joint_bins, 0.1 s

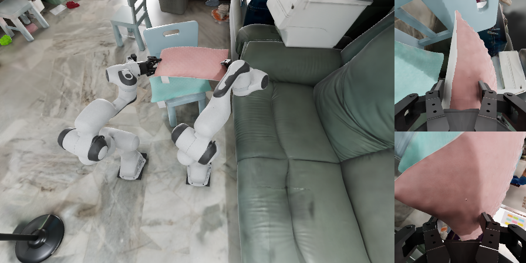R joints -18 -40 -17 -134 56 111 120, 424 -362 588, 71 57 -40, 11 48 87, 54. L joints -11 -48 -8 -148 -82 148 -45, 429 41 577, 66 -70 -28, 10 -28 95, 48. Camera -553 -283 1453, 51 5 -86, 9 -100 0

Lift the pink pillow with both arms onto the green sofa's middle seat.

128 127 127 128 127 127 128 51 127 129 128 129 128 127 128 31
